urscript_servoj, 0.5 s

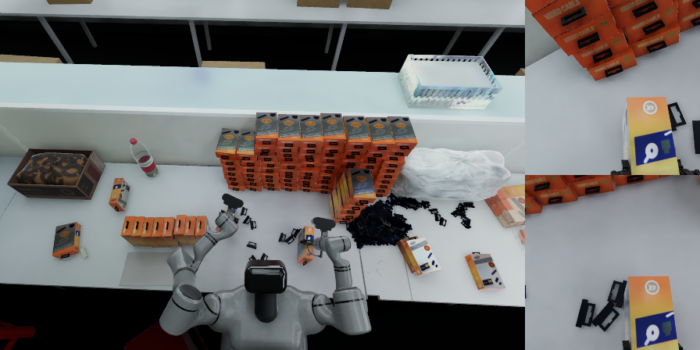R joints 10 120 -85 -108 -155 -95 197, 332 -207 109, 33 18 -93, -12 -96 -24, 46. L joints -42 -110 111 74 166 73 -200, 482 184 104, 50 9 -86, -38 -87 -32, 46. Camera -109 14 1395, 54 0 -84, 0 -100 0
servoj([0.1815, 2.0986, -1.4777, -1.8805, -2.7129, -1.6505, 3.4338]) # right
rq_move(76) # right
servoj([-0.7270, -1.9251, 1.9395, 1.2901, 2.8980, 1.2666, -3.4901]) # left
rq_move(75) # left

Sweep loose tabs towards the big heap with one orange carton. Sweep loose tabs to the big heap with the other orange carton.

servoj([0.5162, 2.2031, -1.5481, -1.5299, -2.8027, -1.4013, 3.7755]) # right
rq_move(140) # right
servoj([-0.9378, -1.9246, 2.0447, 0.8415, 2.8106, 0.9449, -3.4542]) # left
rq_move(141) # left
